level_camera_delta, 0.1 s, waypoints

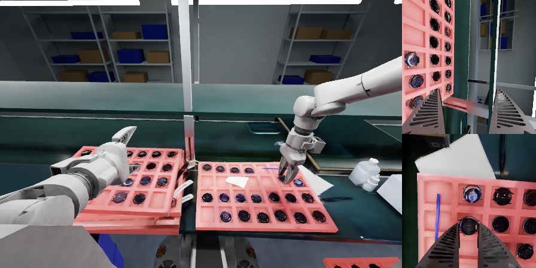R 364 550 490, 0 100 0, 5 0 -100, 41. L -217 327 417, 2 37 93, -1 -93 37, 119. Base. Camera 602, 0 55 84, 100 0 0

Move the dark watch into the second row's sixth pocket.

R500504500500500500496 L500500500 B499500500
